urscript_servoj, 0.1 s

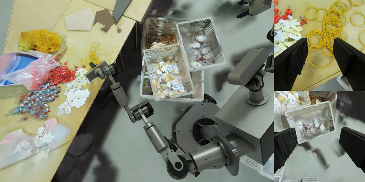R joints 157 6 -52 -112 102 132 7, 290 -523 238, 28 -4 -96, 61 -76 21, 72. L joints -26 79 -87 -47 2 82 -11, 724 324 57, 55 -6 -83, -10 -99 0, 45. Camera 264 393 1024, 15 -16 -98, -72 -70 0
servoj([2.7427, 0.0965, -0.9129, -1.9571, 1.7785, 2.2955, 0.1296]) # right
rq_move(0) # right
servoj([-0.4542, 1.3717, -1.5213, -0.8204, 0.0420, 1.4251, -0.1915]) # left
rq_move(96) # left

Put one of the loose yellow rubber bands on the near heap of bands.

servoj([-0.4777, 1.3709, -1.5163, -0.7958, 0.0421, 1.4142, -0.1914]) # left
rq_move(110) # left
